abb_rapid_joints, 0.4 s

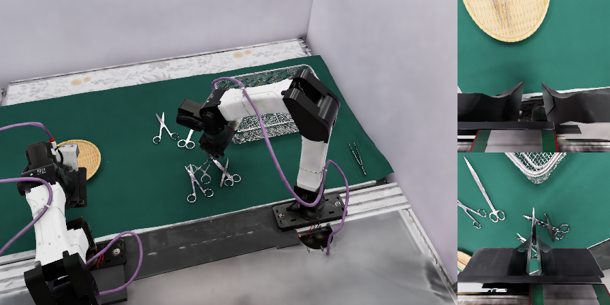R joints 53 94 63 -53 24 98, 217 -81 68, 39 -18 -91, -70 -70 -16, 10. L joints 10 33 29 -57 8 15, 135 312 77, 50 -6 -87, -13 -99 0, 43. Camera -510 49 1008, 60 -14 -78, -23 -97 0
T_ROB_R: MoveAbsJ [52.8,94.0,62.9,-53.2,23.8,98.4], vmax, fine, tool0;
T_ROB_R: g_MoveTo 10.4;
T_ROB_L: MoveAbsJ [9.6,33.1,29.2,-57.4,8.1,15.3], vmax, fine, tool0;
T_ROB_L: g_MoveTo 43.3;

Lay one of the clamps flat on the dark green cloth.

T_ROB_R: MoveAbsJ [58.3,107.8,78.5,-54.9,24.7,89.4], vmax, fine, tool0;
T_ROB_R: g_MoveTo 0.0;
T_ROB_L: g_MoveTo 43.5;
